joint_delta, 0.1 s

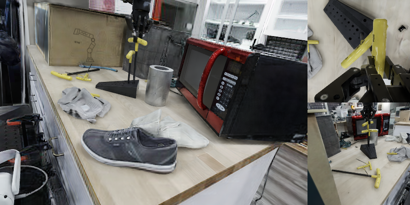R joints -6 8 14 -104 -3 112 95, 599 68 242, 1 -1 -100, 100 4 1, 21. Camera 141 -653 306, 60 71 -37, 79 -59 17

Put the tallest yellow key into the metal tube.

R493486500581516410413479
